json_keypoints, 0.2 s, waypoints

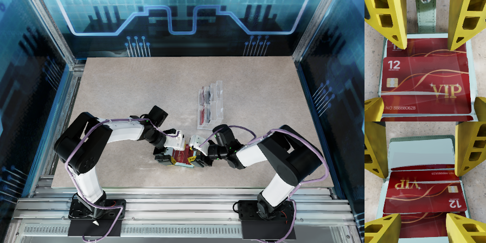R 215 -39 26, 17 80 -58, 98 -21 1, 41. L 227 26 23, -11 -61 -79, -98 18 0, 84. Camera -169 -12 933, 51 1 -86, 1 -100 -1
{"right": {"points": [193.9, -135.1, 95.3, 185.2, -33.0, 25.9, 244.4, -45.6, 26.5]}, "left": {"points": [240.0, 99.0, 117.7, 175.6, 35.7, 23.0, 278.3, 16.9, 23.2]}}

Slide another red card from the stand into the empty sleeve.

{"right": {"points": [194.2, -134.7, 95.1, 185.5, -33.6, 24.0, 245.6, -46.7, 24.7]}, "left": {"points": [240.1, 98.9, 117.6, 179.0, 35.0, 23.0, 275.0, 17.4, 23.1]}}
